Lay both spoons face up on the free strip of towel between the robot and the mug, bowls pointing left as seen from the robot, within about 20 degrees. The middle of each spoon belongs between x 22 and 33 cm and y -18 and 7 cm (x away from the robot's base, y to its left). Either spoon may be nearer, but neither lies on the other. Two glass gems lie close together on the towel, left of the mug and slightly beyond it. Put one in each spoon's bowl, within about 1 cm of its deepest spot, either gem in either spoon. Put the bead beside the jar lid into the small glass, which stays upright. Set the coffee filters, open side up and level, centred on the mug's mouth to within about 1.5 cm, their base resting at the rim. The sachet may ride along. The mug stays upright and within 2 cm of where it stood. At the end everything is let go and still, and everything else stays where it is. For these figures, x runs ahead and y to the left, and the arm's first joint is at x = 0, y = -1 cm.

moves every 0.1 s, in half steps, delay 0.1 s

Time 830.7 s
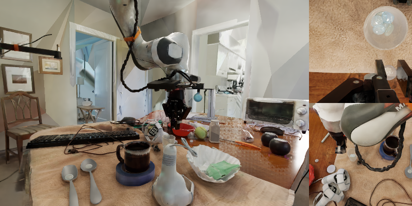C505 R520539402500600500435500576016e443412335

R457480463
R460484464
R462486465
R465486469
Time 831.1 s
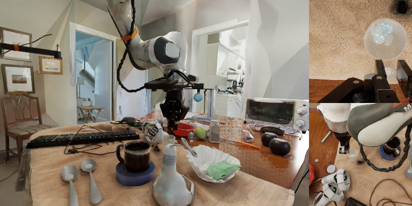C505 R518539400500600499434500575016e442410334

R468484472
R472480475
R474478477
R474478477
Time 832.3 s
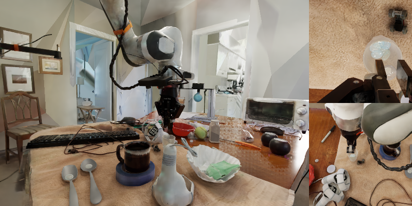C505 R513537396500600500434500575016e438407331

R507504504
R507504504
R506504505
R506504505
R506504505
R506504505
R506504505
R506502505
R506502505
R503500503
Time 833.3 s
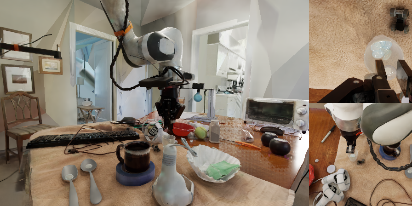C505 R514537396500600500434500575016e438407331

hold
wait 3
R497510497
R495520497
R495526497
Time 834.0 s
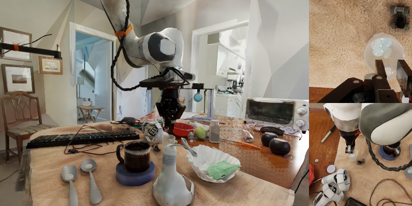C505 R514539397500600499434500575016e439408332

R497528497
R498528499
R498526499
R499522496
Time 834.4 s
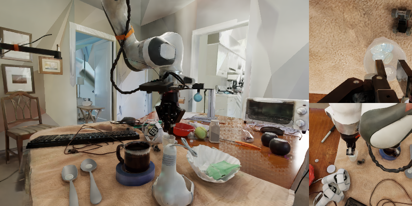C505 R513542397499600499433500575016e441409332

R499518496
R499516496
R499512496
R499508496
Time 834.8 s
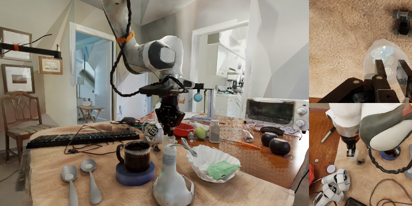C505 R513544397499600499433500574016e442410333

R499504496501502498514
R499502496501502498508
R498502494499502498508
R496502493
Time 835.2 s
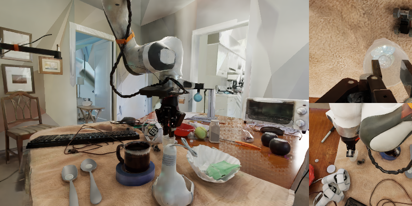C505 R514545397500600500433500575023e442410333

R496500493
R497500497
R498498499
R498496499
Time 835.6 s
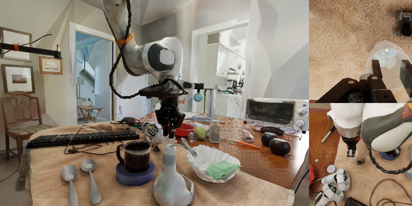C505 R514545396500600499434500575024e442410333

R498496501
R498496501
R498496501
R498496499
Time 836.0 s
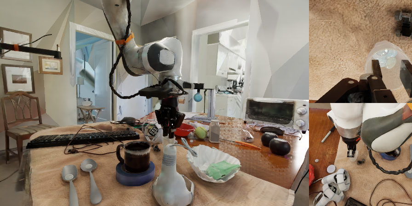C505 R513545396500600499434500575024e442410333

R499496498
R499496498
R499496498
hold
hold
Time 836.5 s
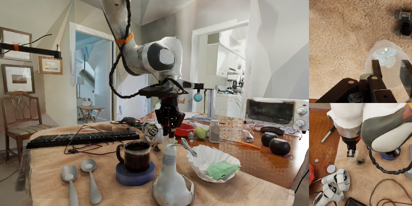C505 R513545396500600499434501575024e441410333

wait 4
R500492500
R500482500
R501470496
R503462491
R517460466504498505517
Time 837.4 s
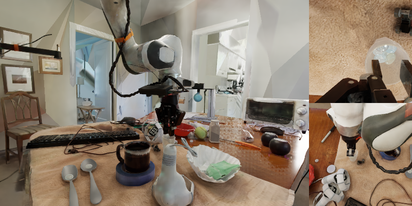C505 R514542396501600500434501575024e441409332

R531462445507498508517
R544472424510496512513
R550480416512494513505
R546490423512494513500
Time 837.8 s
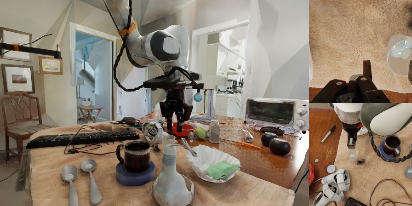C505 R522537385499600503434497575040e440407327

R542494433512494513500
R538496445512494513500
R533494457512494511500
R532494467512494511500
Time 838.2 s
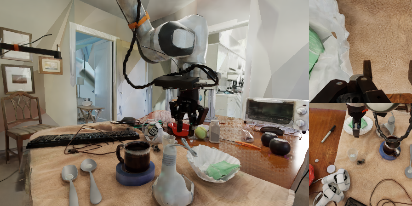C505 R527537375496600507433492574040e442407323

R528494477511494509500
R527496486511494509500
R522498496509494508500
R518500499509496508500
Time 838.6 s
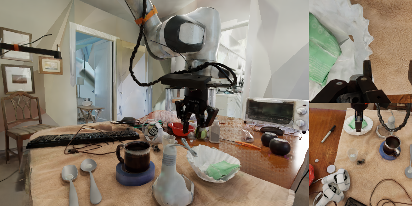C505 R530536370494599509432490573040e443407322

R519502500509496508500
R519504500509496508500
R519504500508496506500
R521504500508496506500
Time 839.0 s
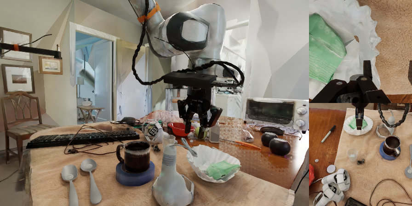C505 R531535368494599509432489572040e443407321

R521506500506496506500
R520506504506498506500
R517506507506498506500
R516508510506498506500
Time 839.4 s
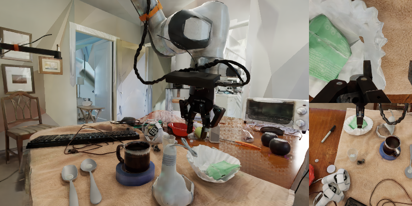C505 R532535367494599510432489572040e443407320

R514508510506498506500
R514508512506496506500
R514508512506496506500
R514508510506498505500
R511508509
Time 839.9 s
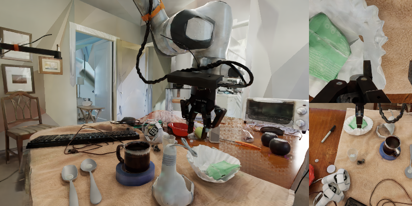C505 R533536367492599511431486571040e445408320

R506504506
R500500506
R497496503
R496496501
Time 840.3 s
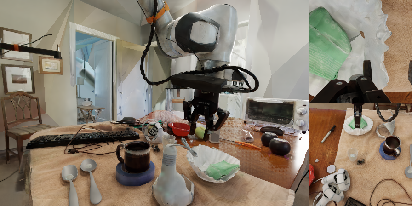C505 R534537369491599512431485571040e447409321

R496496499
R497496497
R497496497
R497496497
R497496497
R495496497
R495496497
R496512499
R494526500
R492552502501500498500
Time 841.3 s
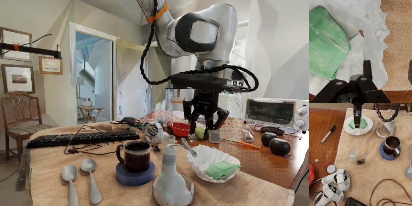C505 R534537369491599512431485571040e447409321

R494574506503500495500
R499580509505500494500
R500578508503500495500
R506562506
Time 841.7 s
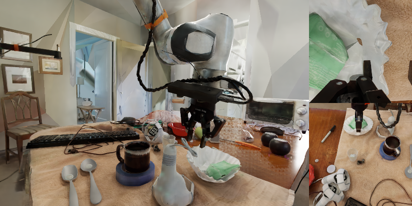C505 R531545369490599513432484571040e449411321

R508548506
R511532507503498495500
R511522507503498495500
R511516507503498495460
